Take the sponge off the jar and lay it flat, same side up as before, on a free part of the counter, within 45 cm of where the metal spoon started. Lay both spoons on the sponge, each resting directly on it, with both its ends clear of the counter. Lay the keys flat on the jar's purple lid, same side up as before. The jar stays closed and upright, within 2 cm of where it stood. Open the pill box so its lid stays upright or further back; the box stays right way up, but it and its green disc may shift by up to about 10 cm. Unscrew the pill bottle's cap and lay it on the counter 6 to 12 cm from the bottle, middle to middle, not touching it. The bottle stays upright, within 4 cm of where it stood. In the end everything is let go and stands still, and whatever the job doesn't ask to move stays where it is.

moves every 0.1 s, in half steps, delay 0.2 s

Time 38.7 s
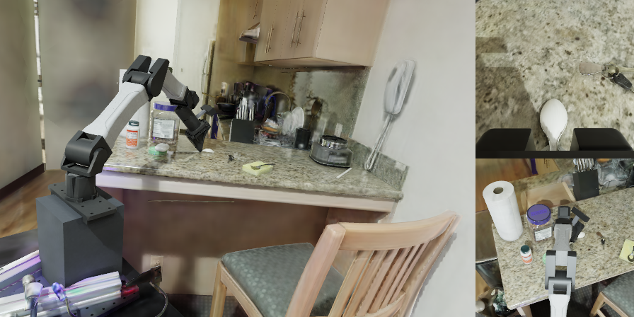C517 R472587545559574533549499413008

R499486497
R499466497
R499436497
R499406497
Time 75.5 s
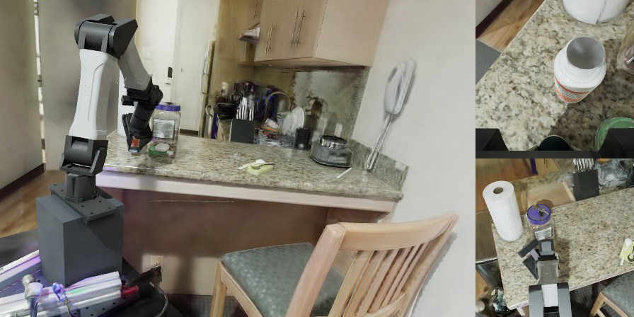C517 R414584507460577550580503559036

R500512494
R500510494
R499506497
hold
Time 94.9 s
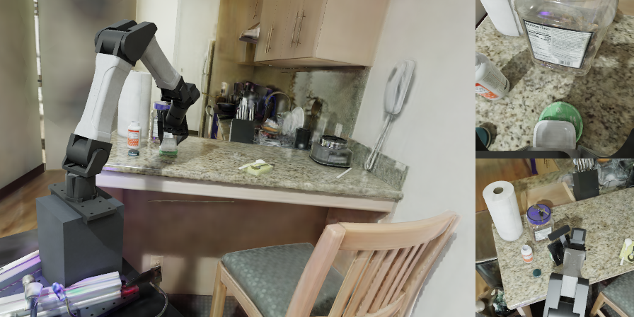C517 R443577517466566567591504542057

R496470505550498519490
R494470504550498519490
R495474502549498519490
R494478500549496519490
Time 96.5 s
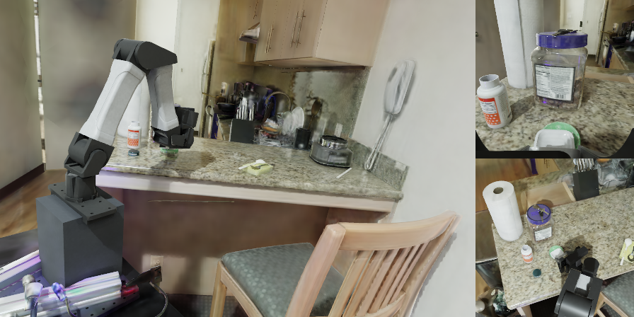C517 R444575517457511590590501543057

hold
hold
hold
hold
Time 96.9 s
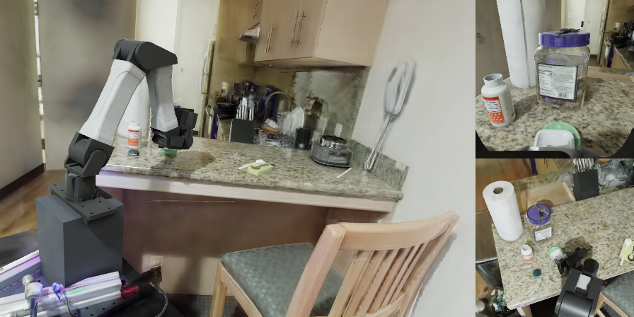C517 R444575516457510589590502544057

hold
R500502500499500502517
R500502500499500502517
R500500500500500500514
hold
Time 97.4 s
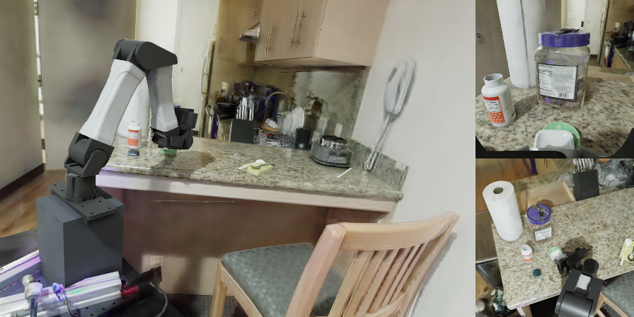C517 R444575516456510589590502544076

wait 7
R500488500
R500472500
R501454498496500500500
R503430499493500495500
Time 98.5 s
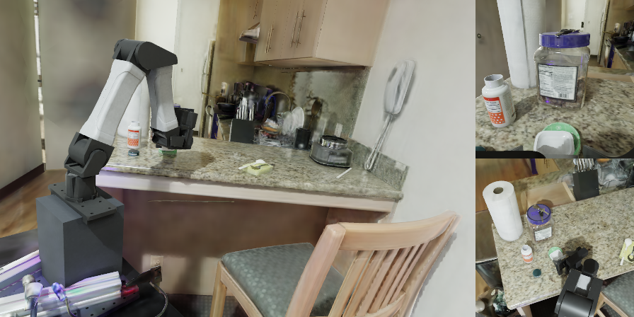C517 R443576516456511589590503544074

R507422498482500487500
R510430497469500480500
R510452491454502476500
R507482477439502474500
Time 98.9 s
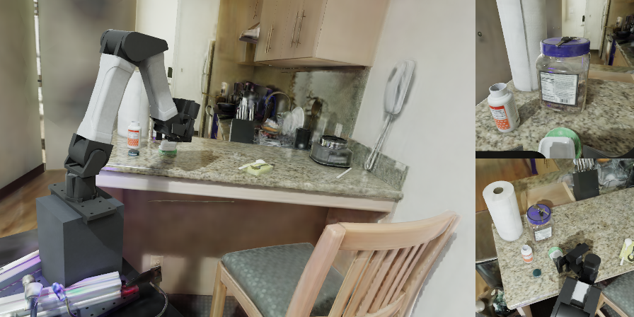C517 R445565516457517589590501544074

R495508464428502477500
R493516452424502475500
R493512446422502474500
R498504444425500471500
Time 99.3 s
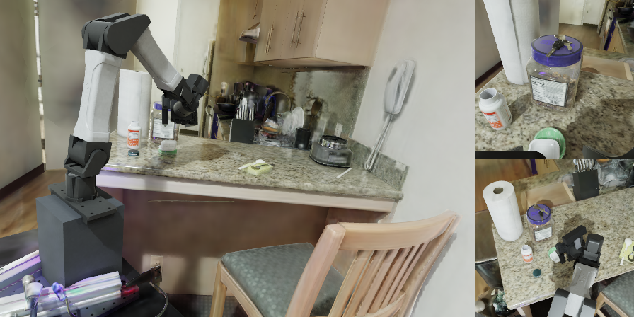C517 R447558517462544581590500543074

R500512451441500480500
R496526454457500488500
R493532457470502495500
R496522473482500497500
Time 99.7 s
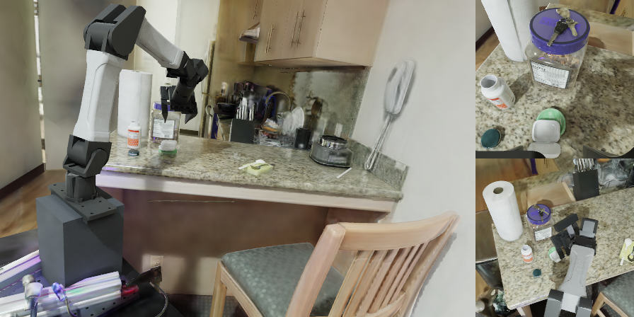C517 R448556513468566568590500543074

R497508486491498496500
R496502494495498496500
hold
R499496504
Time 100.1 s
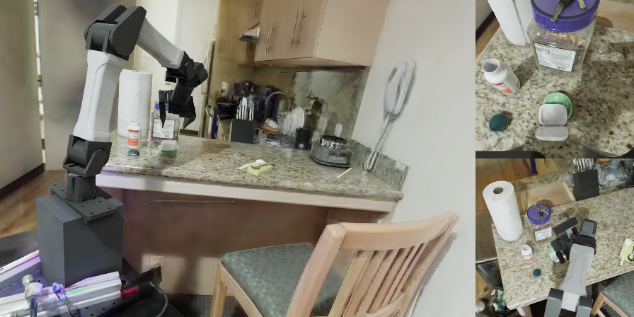C517 R447559509468572562591503542074

R500494504
R504494506
R502494505
R502494505
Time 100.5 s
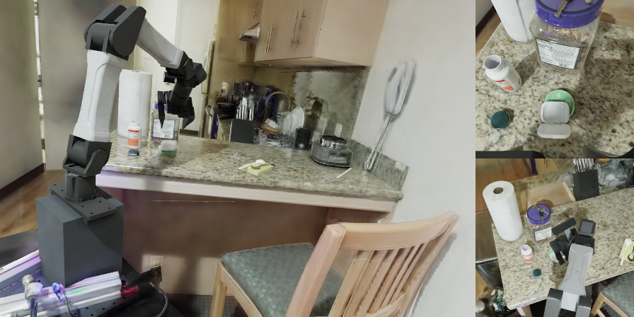C517 R447559509469573561590503543074

R501496503
hold
hold
hold
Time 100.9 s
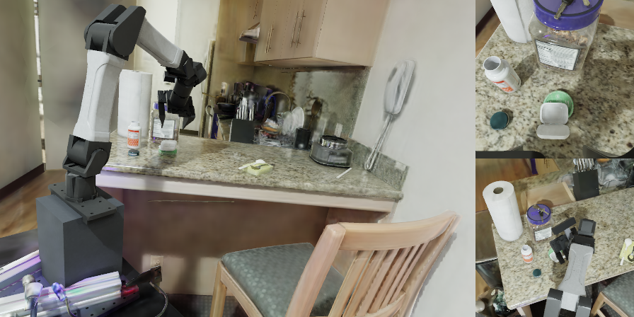C517 R447559510469572562590503543074

hold
hold
hold
hold
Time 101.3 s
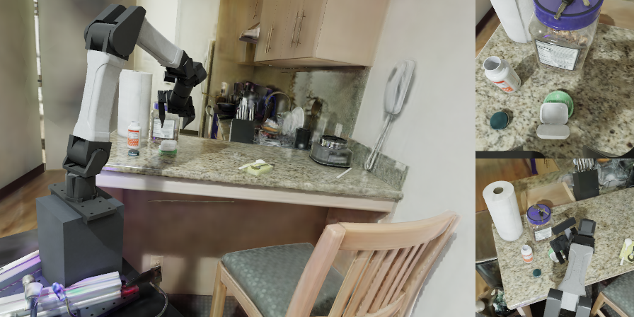C517 R447559510469572562590503543074

hold
hold
hold
hold
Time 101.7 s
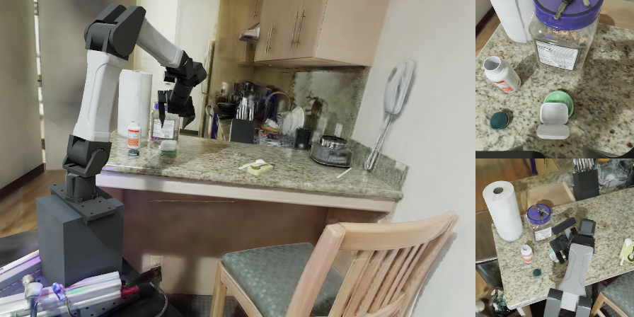C517 R447559510469572562590503543074

hold
hold
hold
hold
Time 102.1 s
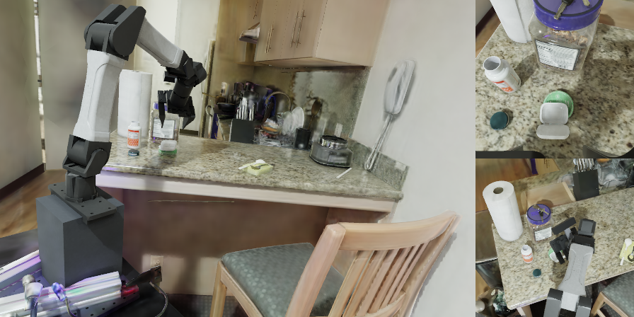C517 R447559510469572562590503543074

done
